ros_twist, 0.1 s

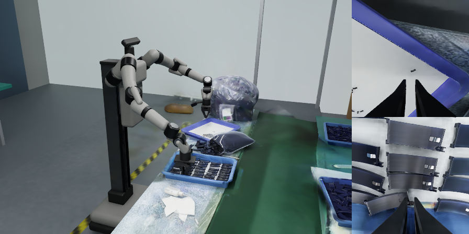R 486 -414 28, -1 2 -100, 99 13 -1, 8. L 403 323 76, 0 1 -100, -17 99 0, 11. Camera 906 -1720 836, -32 88 -34, 94 34 0

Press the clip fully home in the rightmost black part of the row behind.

right_twist: {linear: {x: 0.000, y: 0.000, z: 0.000}, angular: {x: 0.00, y: 0.00, z: 0.00}}
right_gripper: {position: 0.007}
left_twist: {linear: {x: 0.000, y: 0.000, z: 0.000}, angular: {x: 0.00, y: 0.00, z: 0.00}}
left_gripper: {position: 0.012}
